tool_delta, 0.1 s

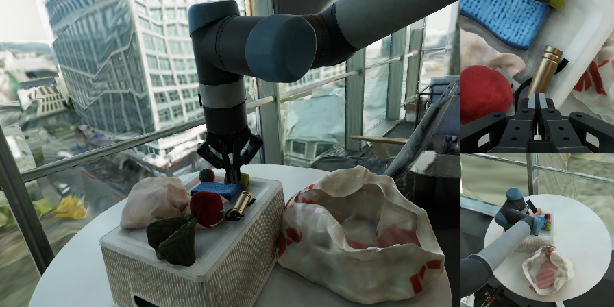R -21 219 503, -1 98 20, 100 -1 7, 1. Camera 471, -4 33 94, 99 12 0

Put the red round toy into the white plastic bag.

R498473502496500521540
